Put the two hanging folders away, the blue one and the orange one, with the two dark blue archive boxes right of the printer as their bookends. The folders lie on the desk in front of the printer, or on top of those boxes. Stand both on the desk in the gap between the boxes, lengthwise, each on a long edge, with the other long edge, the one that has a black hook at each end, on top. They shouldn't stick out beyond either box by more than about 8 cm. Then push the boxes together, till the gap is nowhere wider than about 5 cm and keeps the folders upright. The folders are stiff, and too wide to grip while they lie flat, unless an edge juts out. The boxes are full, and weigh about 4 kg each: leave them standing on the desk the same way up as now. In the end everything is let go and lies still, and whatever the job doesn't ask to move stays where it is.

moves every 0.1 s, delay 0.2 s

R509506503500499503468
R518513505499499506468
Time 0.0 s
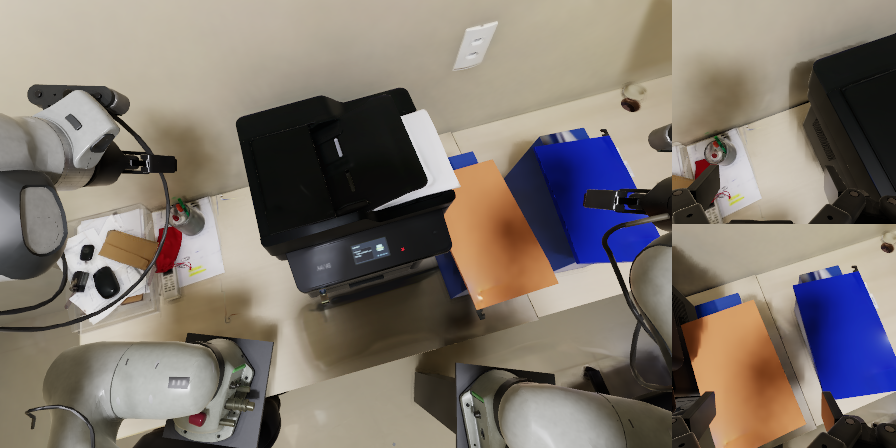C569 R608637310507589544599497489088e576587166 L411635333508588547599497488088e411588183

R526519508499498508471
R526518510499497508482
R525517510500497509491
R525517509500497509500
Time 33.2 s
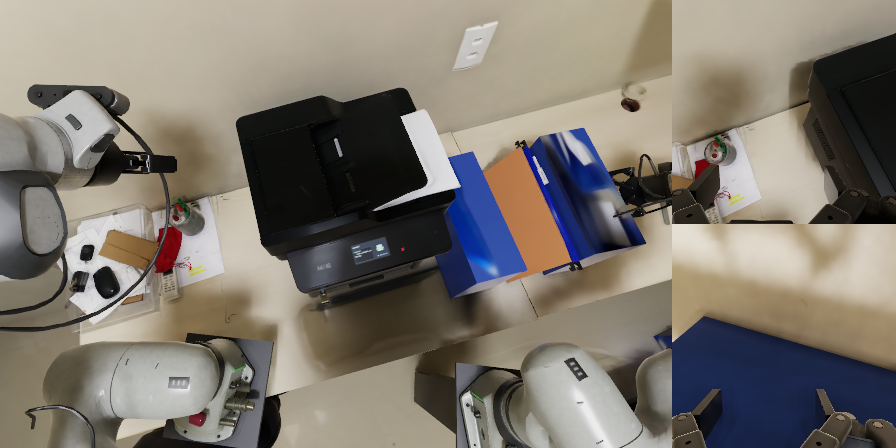C569 R683754362440579516522535409080e652651268 L411635333508588547599497488088e411588183

R486526496
R484514497
R486505496
R489498496
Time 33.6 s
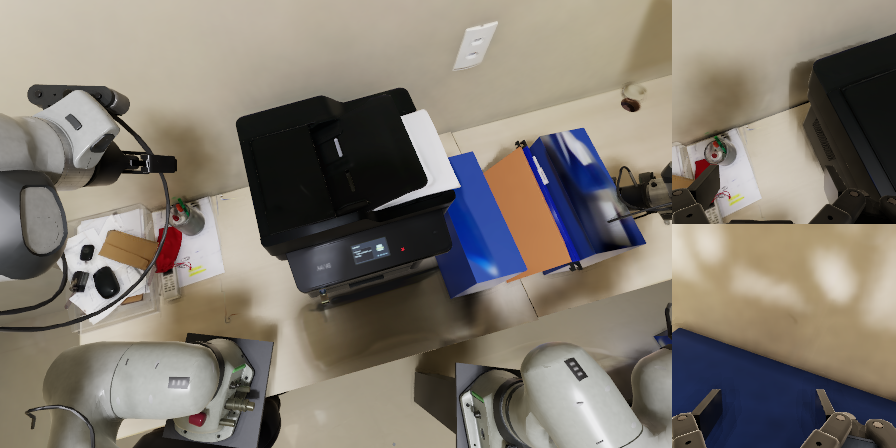C569 R677765361441579517523537410080e652654267 L411635333508588547599497488088e411588183

R489498496
R490499496
R489500497
R483500495
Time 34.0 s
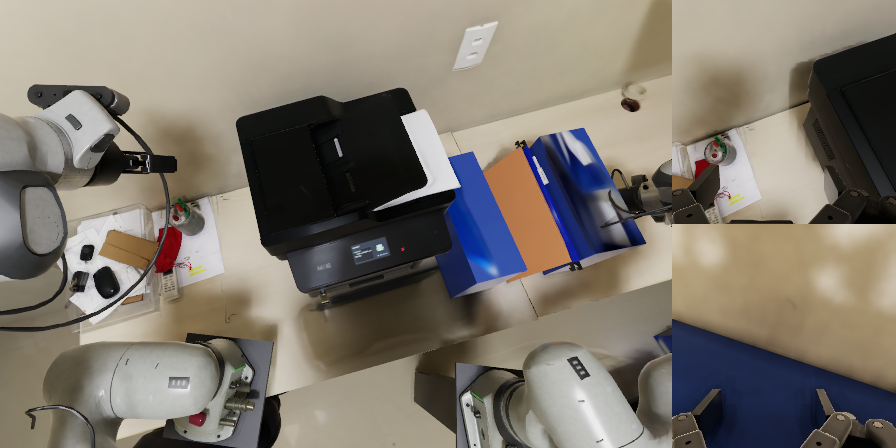C569 R674765360442579518522537410080e655649264 L411635333508588547599497488088e411588183

R476499493
R471500492
R470500491
R469500491
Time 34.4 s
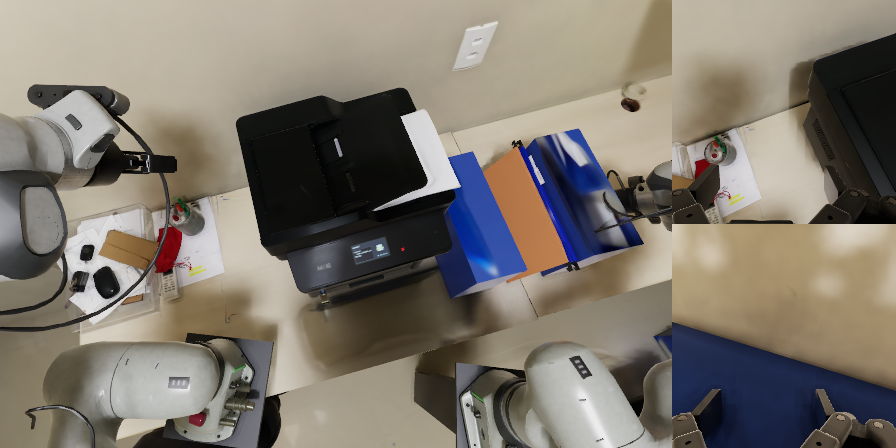C569 R669765359442579518522537410080e656645262 L411635333508588547599497488088e411588183

R467499491
R465498491
R466499491
R467499491
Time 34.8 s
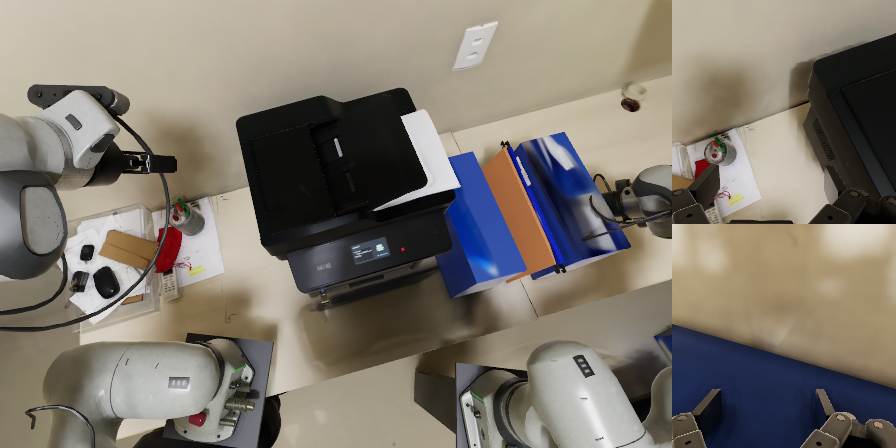C569 R659765356442579518523537410080e657640259 L411635333508588547599497488088e411588183

R467499491
R467498491
R466498491
R476498494
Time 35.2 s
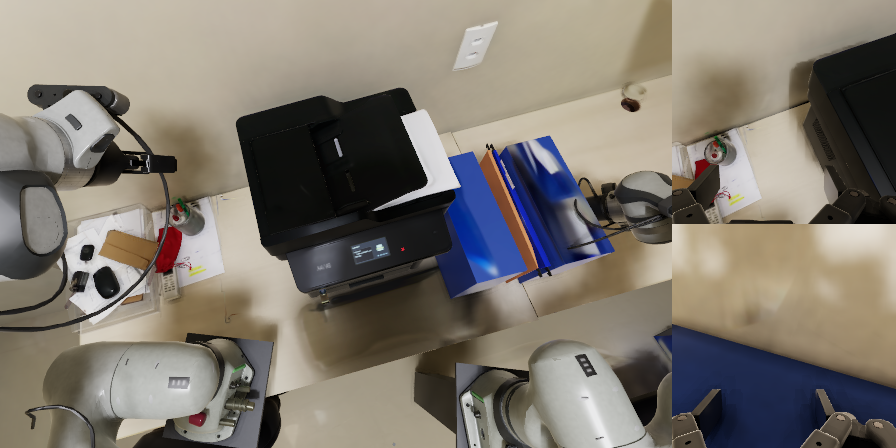C569 R649765354442579518523537410080e658635257 L411635333508588547599497488088e411588183

R477498494
R479498494
R476499493
R478499494
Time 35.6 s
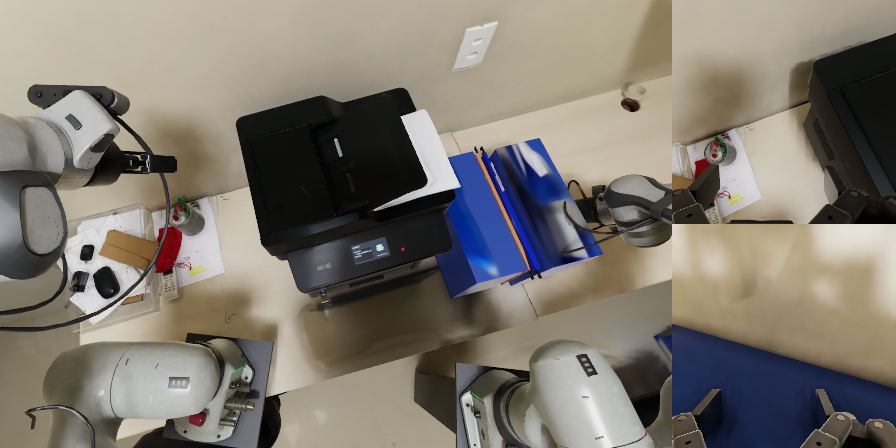C569 R644765353442580518523537410080e658633256 L411635333508588547599497488088e411588183

R481499495
R485498496
R484498496
R482498495
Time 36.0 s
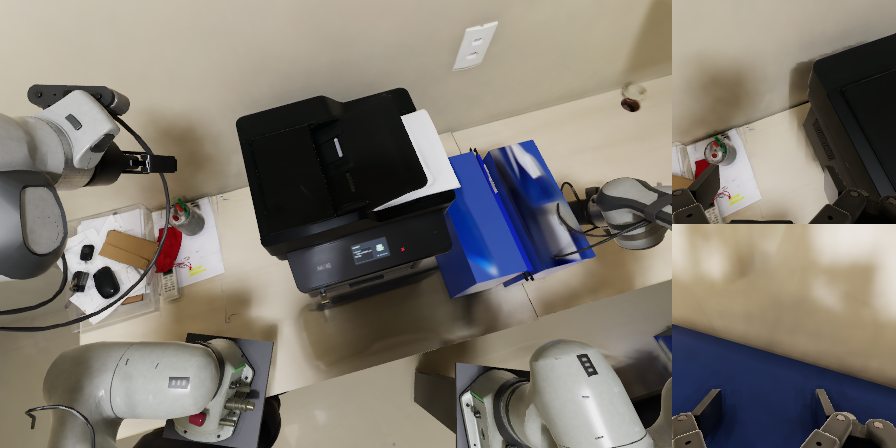C569 R639765351442580518523537410080e658631255 L411635333508588547599497488088e411588183

R482499495
R482499495
R483499495
R486499496
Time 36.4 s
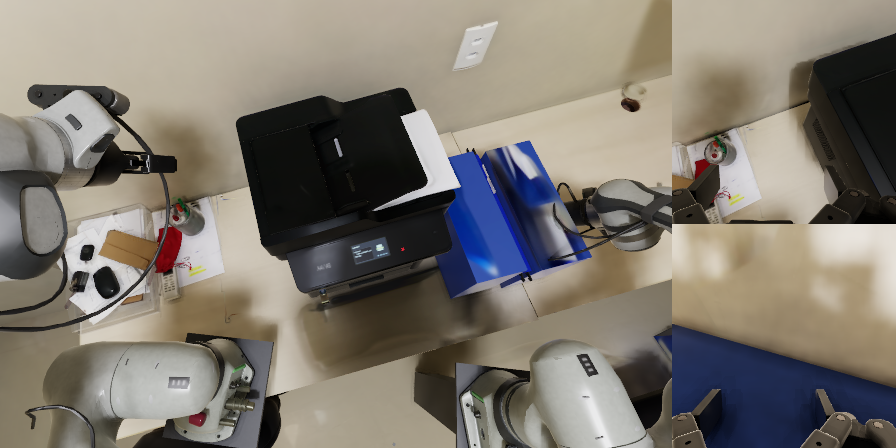C569 R636765351442580518523537410080e658630255 L411635333508588547599497488088e411588183

R489498497
R489498497
R489499496
R489498496
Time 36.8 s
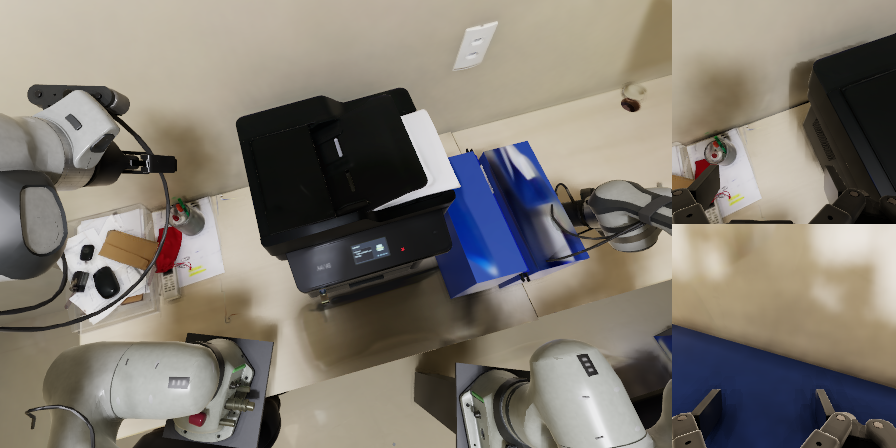C569 R636765351442580518523537410080e658630255 L411635333508588547599497488088e411588183

R489498497
R489498496
R489499496
R498494499
R507490501
R515479503
R522472505
R519462504
R518457504
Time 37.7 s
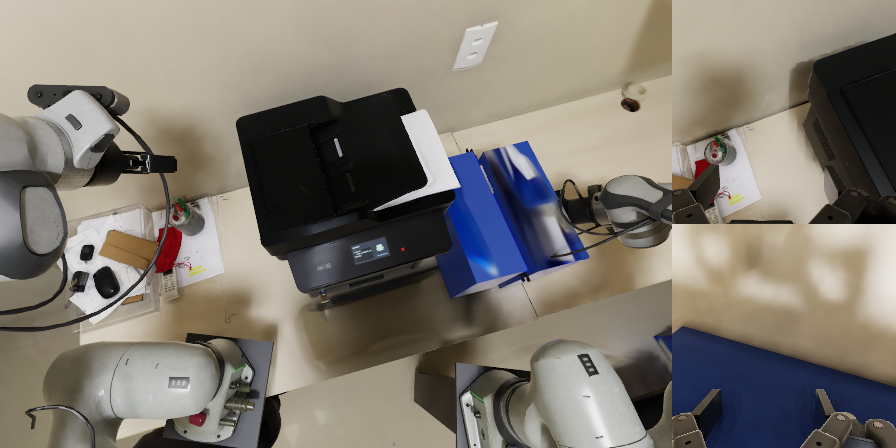C569 R643756352441579517523537410080e658626253 L411635333508588547599497488088e411588183

R515455503
R514456502
R510465502e500486488
R509472502e500491489
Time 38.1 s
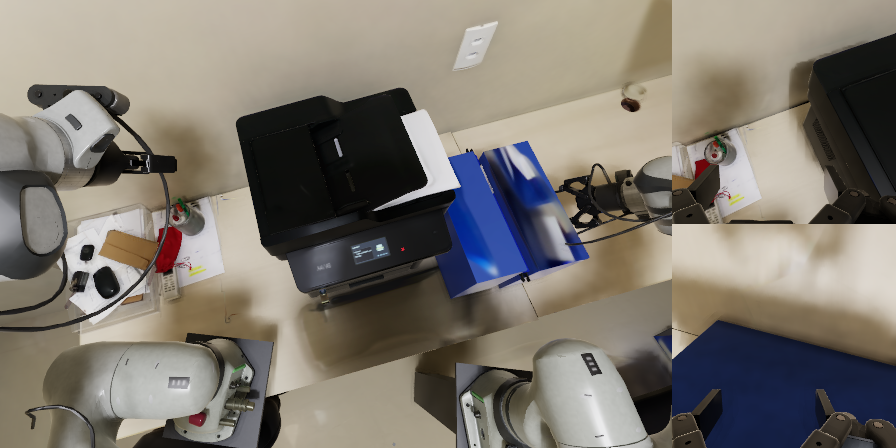C569 R649740354441579517523537410080e657619251 L411635333508588547599497488088e411588183

R504487500
R500497499
R497501499
hold
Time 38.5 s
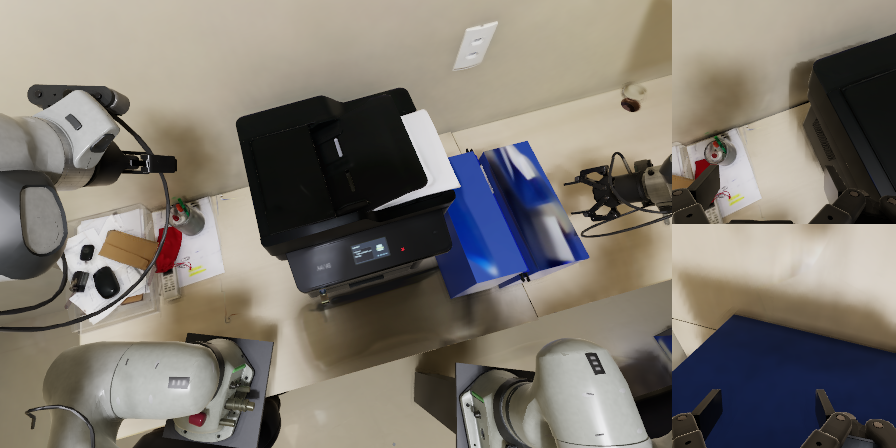C569 R651733354441579517523537410080e657616248 L411635333508588547599497488088e411588183

hold
hold
hold
hold
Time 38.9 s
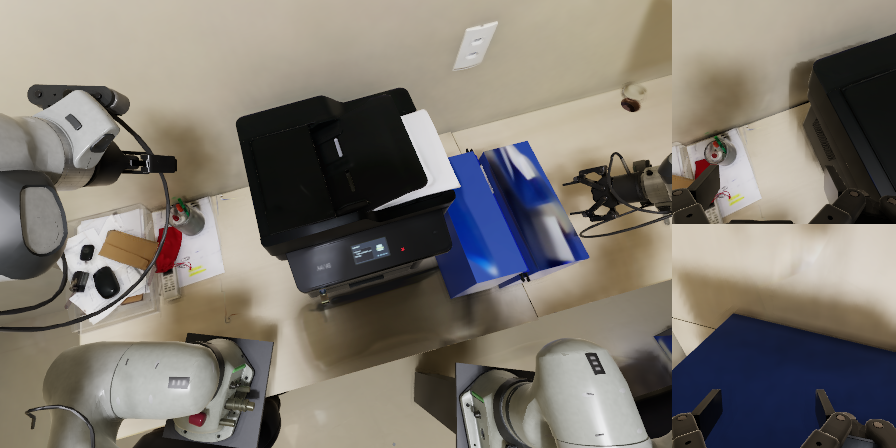C569 R651734354441579517523537410080e657616248 L411635333508588547599497488088e411588183

hold
hold
hold
hold
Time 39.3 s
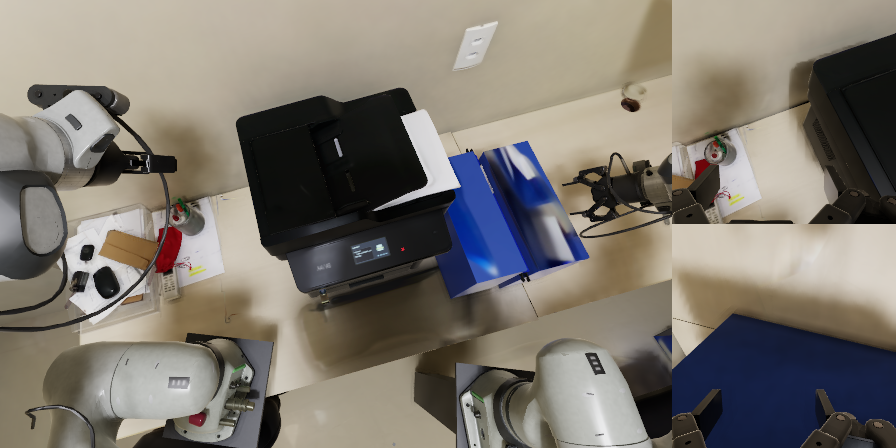C569 R651734354441579517523537410080e657616248 L411635333508588547599497488088e411588183

hold
hold
hold
hold
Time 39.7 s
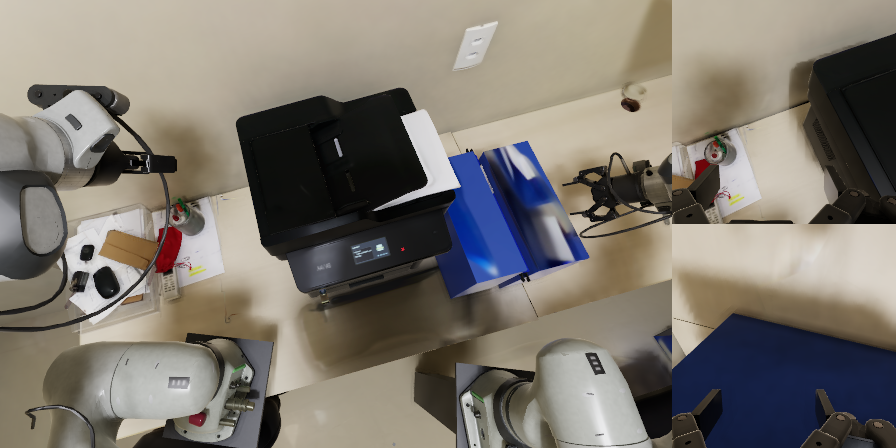C569 R651734354441579517523537410080e657616248 L411635333508588547599497488088e411588183

done
